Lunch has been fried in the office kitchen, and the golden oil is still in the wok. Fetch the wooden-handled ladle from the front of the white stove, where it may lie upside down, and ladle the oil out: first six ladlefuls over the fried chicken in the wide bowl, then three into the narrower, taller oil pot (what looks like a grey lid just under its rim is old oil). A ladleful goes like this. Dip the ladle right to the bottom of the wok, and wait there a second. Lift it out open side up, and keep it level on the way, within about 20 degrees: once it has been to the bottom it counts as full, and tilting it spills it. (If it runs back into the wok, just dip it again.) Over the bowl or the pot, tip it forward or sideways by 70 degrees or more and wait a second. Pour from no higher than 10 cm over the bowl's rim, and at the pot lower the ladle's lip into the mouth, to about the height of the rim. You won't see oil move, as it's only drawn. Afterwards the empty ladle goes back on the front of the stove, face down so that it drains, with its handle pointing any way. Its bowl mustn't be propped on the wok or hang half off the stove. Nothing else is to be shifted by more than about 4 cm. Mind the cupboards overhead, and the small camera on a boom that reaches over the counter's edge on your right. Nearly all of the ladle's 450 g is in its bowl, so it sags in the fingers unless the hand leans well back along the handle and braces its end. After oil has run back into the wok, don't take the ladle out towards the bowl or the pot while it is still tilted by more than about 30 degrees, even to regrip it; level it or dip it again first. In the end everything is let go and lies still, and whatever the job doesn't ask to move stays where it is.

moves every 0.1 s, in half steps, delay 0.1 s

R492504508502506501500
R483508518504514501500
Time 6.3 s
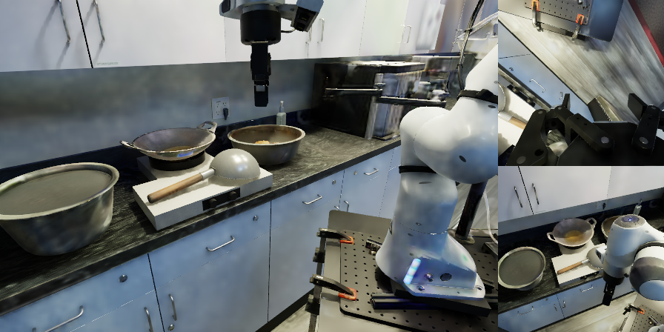C524 R502529380501599485490485402088e618467372

R467518537506528500500
R453526554510538501500
R441534567515546500500
R435538574517552498500
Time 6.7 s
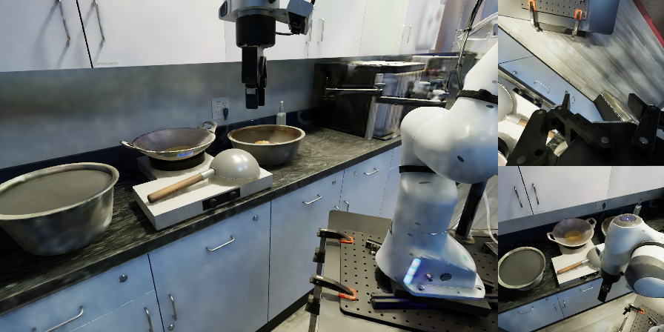C524 R498531384499599486478486403088e616466372

R451528553515538498500
R449526553515540498500
R443524557517544498500
R435526568519552499500
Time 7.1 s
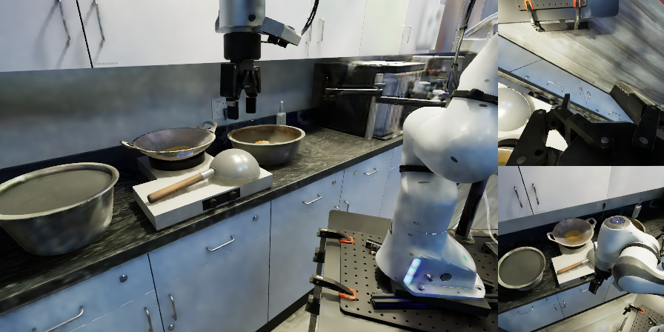C524 R491537391498600492458492410088e609465372

R429532572519554499500
R427536574517556498500
R427538572517556498500
R427538572517556498500
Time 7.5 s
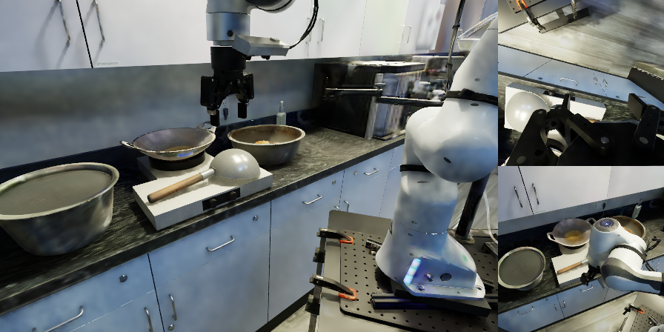C524 R482544402497600502432499426088e599463373

R428538570517556498500
R428538568517556498500
R428538568517556498500
R429540566519558499500
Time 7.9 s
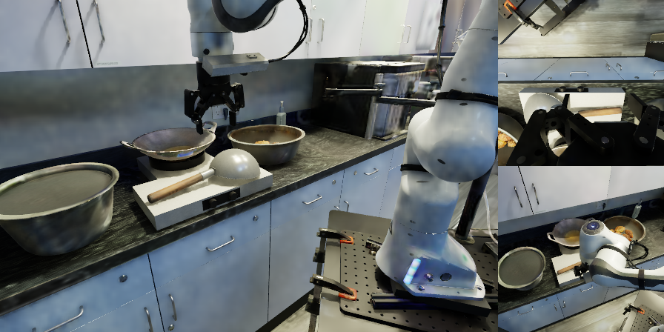C524 R474551411500600510414505448088e588463376

R429542566518558501500
R431544565516558500500
R432544563516556500500
R432544563516556500500
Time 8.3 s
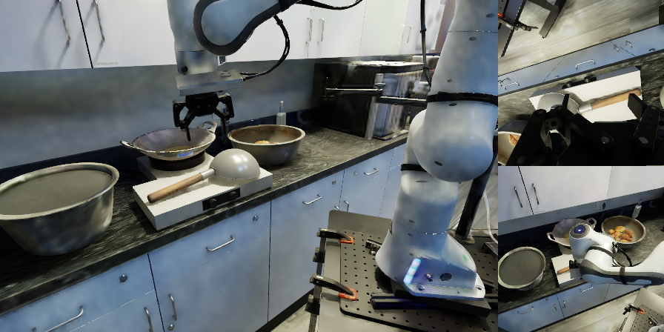C524 R467557418504599516404508472088e578465380

R432546563516556500500
R432548561516556500500
R434550561516556500500
R439550560515558498500
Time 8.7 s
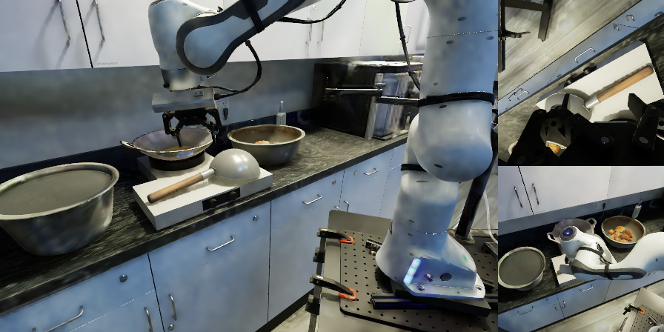C524 R458566426509597523400508504088e564469386

R442550561515558498500
R445550560516558496500
R445550558518558496500
R446552554518558494500
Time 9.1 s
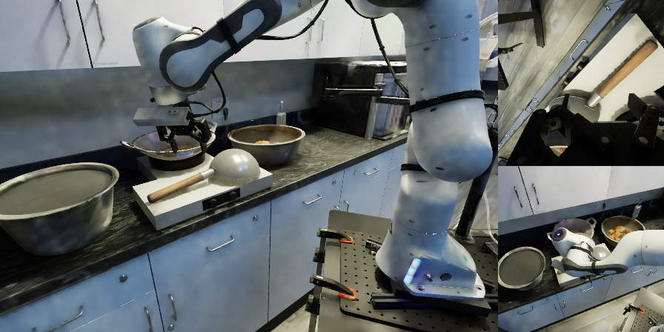C524 R451574434515596525406507533088e552475391

R447552552518558494500
R447552550518556494500
R450546547516550496500
R459536539514542495500
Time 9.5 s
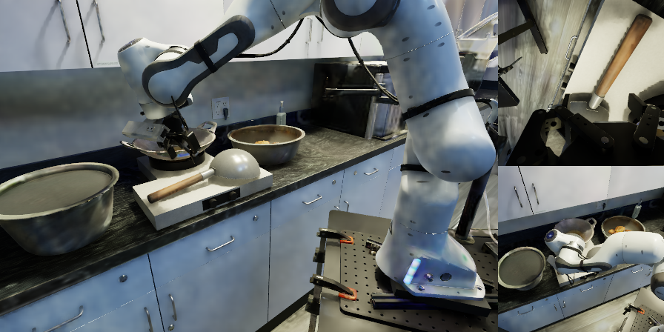C524 R445583440524594526418505558088e541484395

R464528534514534495500
R470520527511530497500
R474514522509524496500
R479510517509520496500
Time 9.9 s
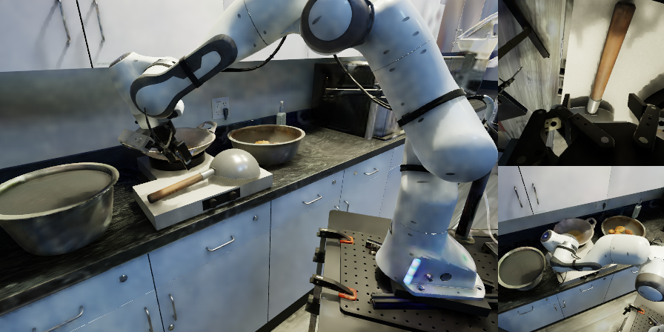C524 R441589444528592526428502570088e534492397

R482508514507518496500
R484508512507516498500
R485508510505516497500
R487508511505516497500
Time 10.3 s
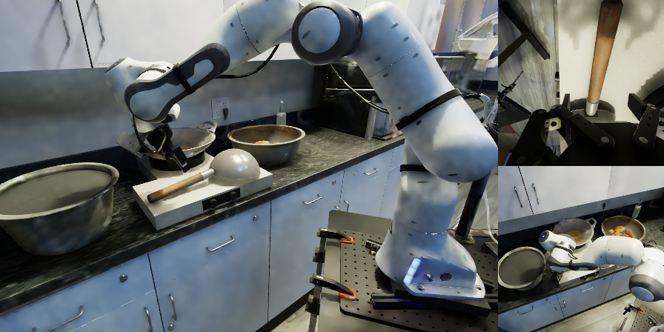C524 R439591446530592527434500575088e531496397

R490506508503514497500
R491502504503510497500
R494498500501506496500
R494496498
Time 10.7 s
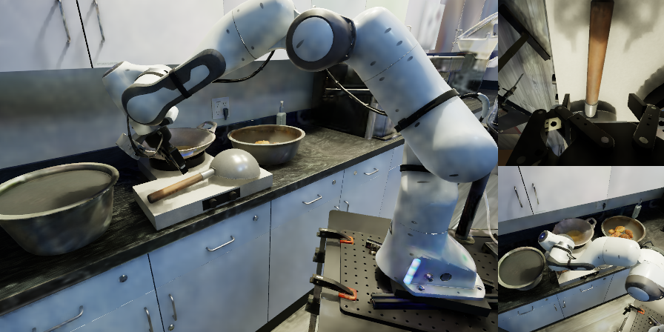C524 R438592448531591527437499577088e529499398

R497494497
R497494497
R497496497
hold
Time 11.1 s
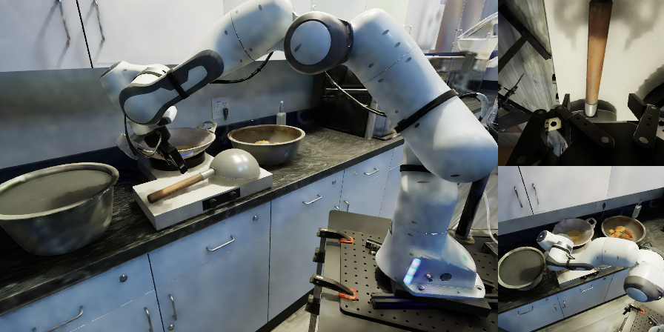C524 R438592448533591527437500578088e528500398

hold
hold
hold
hold
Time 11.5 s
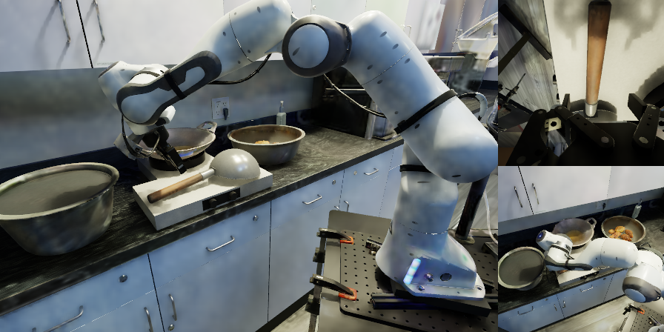C524 R437592447533591526438500578088e527501397

hold
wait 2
R508510502499500502479
R511522507499500502479
R520546511499500502482
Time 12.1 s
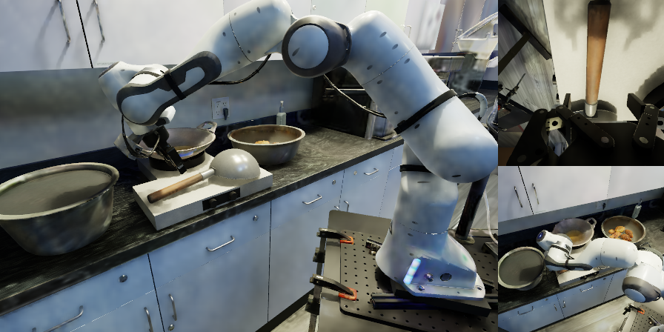C524 R438592448534590526438500579076e527501397

R523564516499500502492
R519564515
R515560512
R512552509
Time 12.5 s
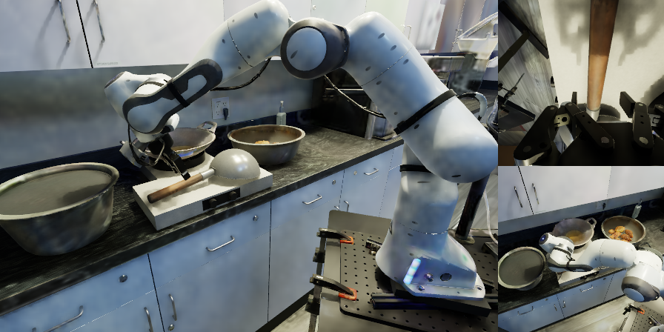C524 R440599449535590526438501579067e527502398

R509544506
R507538504
R507534504
R505524503
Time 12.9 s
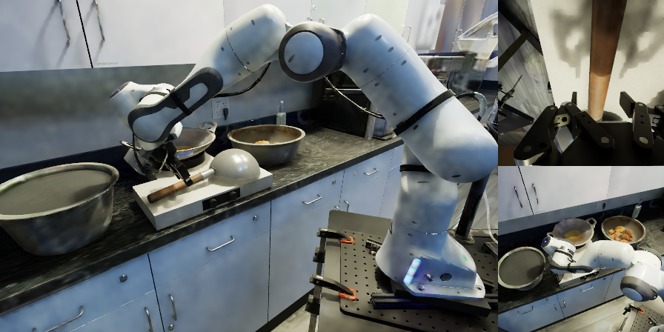C524 R441604450535590526438501579067e526503399

R505522503
R503524505
R503526505
R503528505
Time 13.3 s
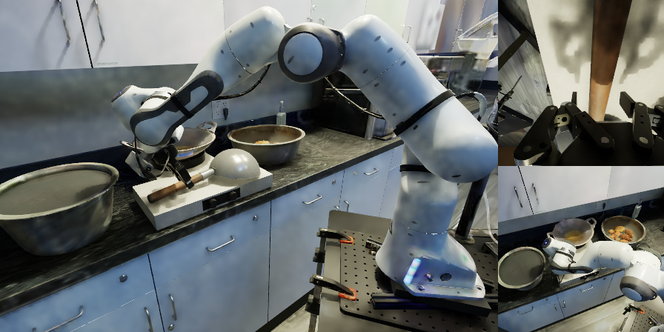C524 R442607451535590526438501579067e526503399

R503524503
R503518503
R501514502
R501510502
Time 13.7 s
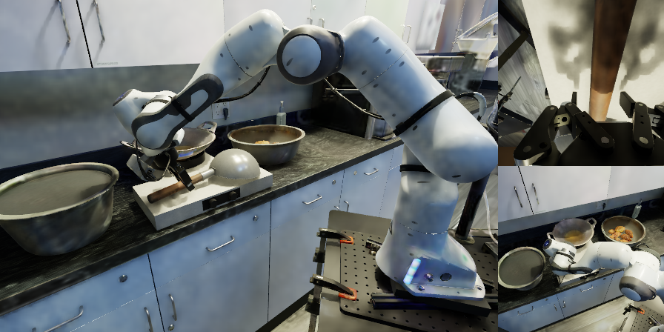C524 R442609451535590526438501579067e526504399

R501510502
R504508501
R504502499
R505496497
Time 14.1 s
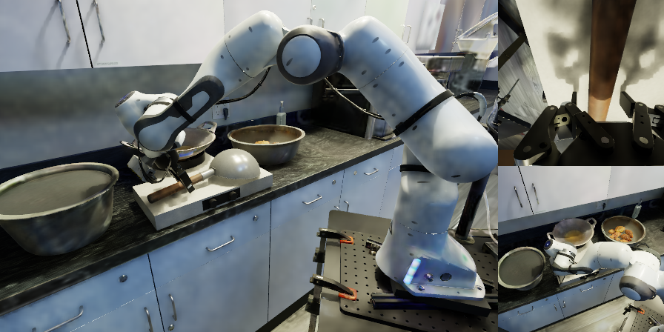C524 R442611451533591526438500579067e526504399

R503492497
R503490497
R501492496
R501496498
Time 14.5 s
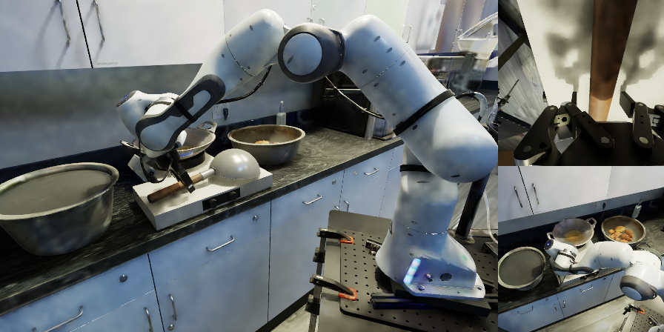C524 R442610451533591526438500579067e526503399

hold
hold
R501504502
hold
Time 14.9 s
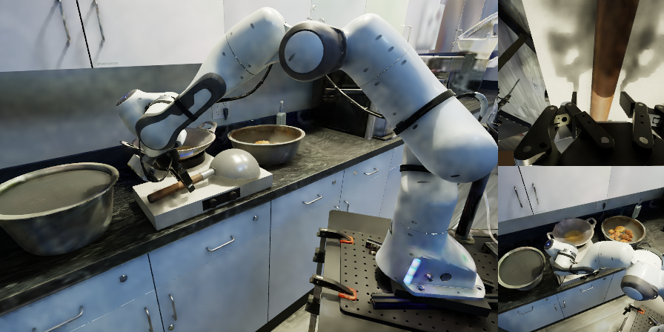C524 R443610451533591526438500579067e527503399

hold
hold
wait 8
R498500501500500500460
R498500501500500500460
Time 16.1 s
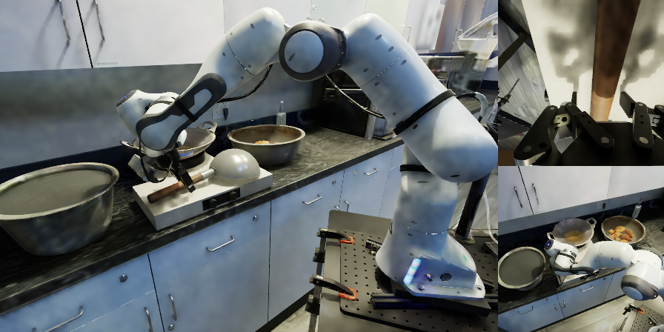C524 R443610451533591526438500579065e527503399

R498500501500500500460
R498500501500500500460
R498500501500500500460
R498500501500500500464
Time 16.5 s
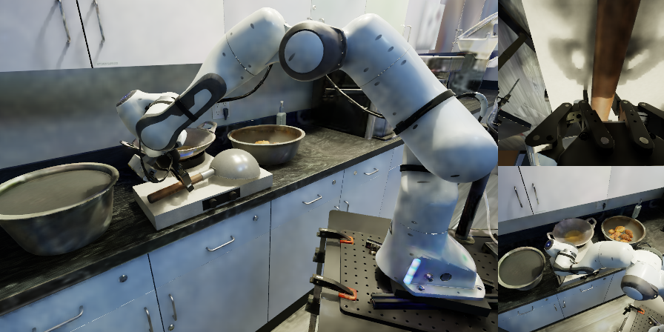C524 R443610451533591526438500579034e527503399

R498500501500500500470
R498500501500500500470
R498500501500500500470
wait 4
R498482499
R499462498
R502422499
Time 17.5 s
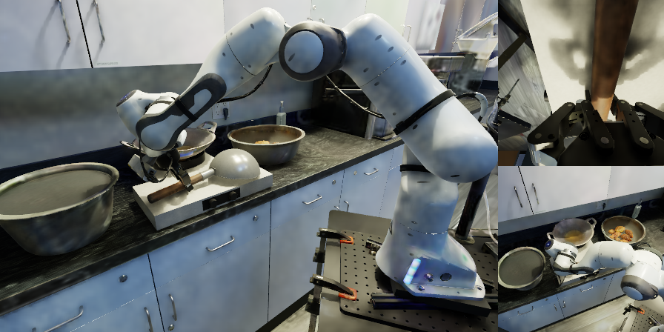C524 R442609451532591526438499579030e527502399

R509384496
R526346496
R540322498
R541360494
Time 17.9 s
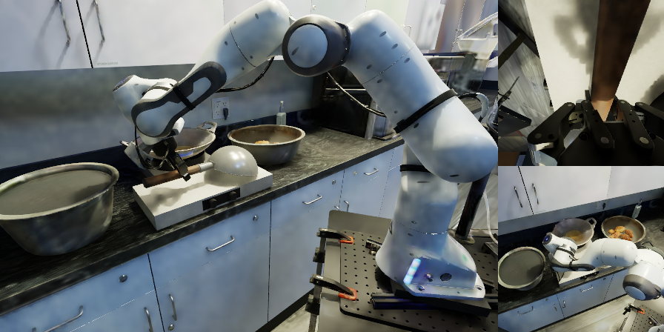C524 R441595453531591527439497579031e529498399

R554364500495498497490
R564368507495498495490
R576374512495500495490
R581376515495500495490
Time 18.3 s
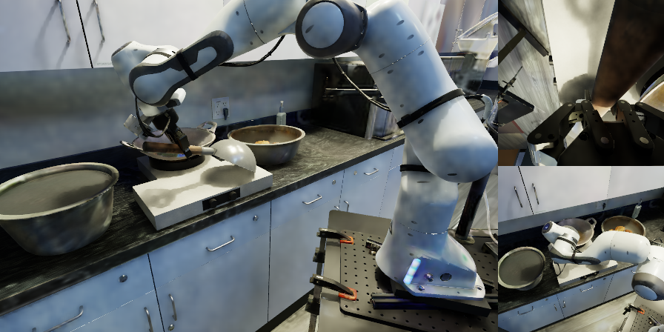C524 R444578455531591528439497579031e534492398

R575400507495498497490
R566424501493498496490
R554450490493498496490
R544464481493498496490
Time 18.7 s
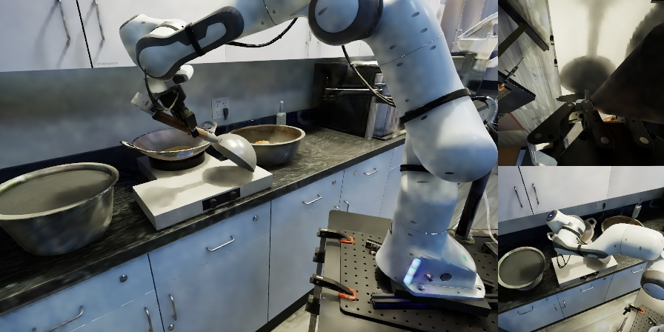C524 R451564459531591528439496579031e540486397

R539470477493498494490
R539468479495498495490
R537464477495498495490
R537460477495498495490
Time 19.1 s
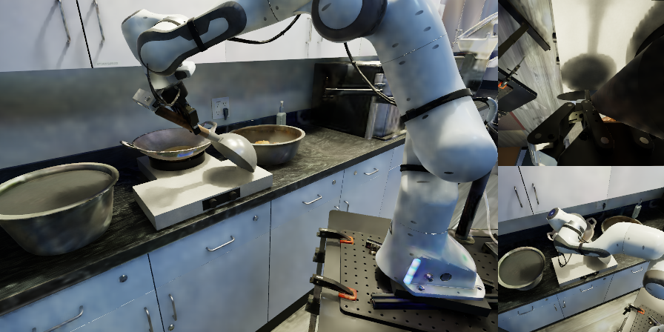C524 R452562459531591527439497579031e541485397

R535464478495498495490
R533468478495498495490
R530474479495496495490
R530476481495496495490
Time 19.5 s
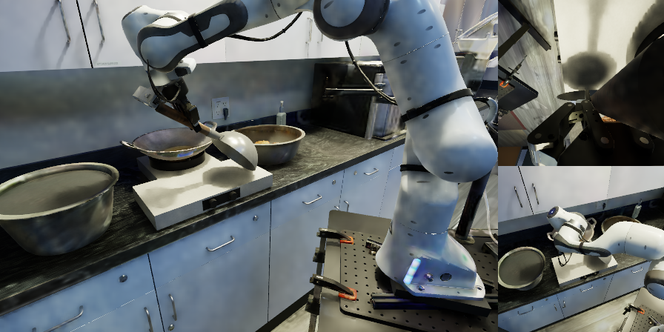C524 R452561459532591527439497580031e542484396

R530478481497496495490
R530478481497498497490
R527480482
R521484489
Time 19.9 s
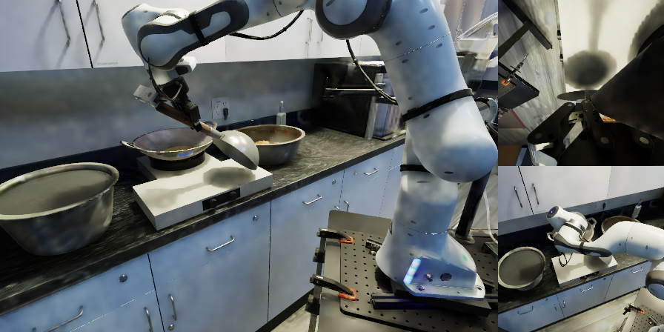C524 R454559457532591526439499579031e543483396

R516492496
R508500500
R501506502
R495508503
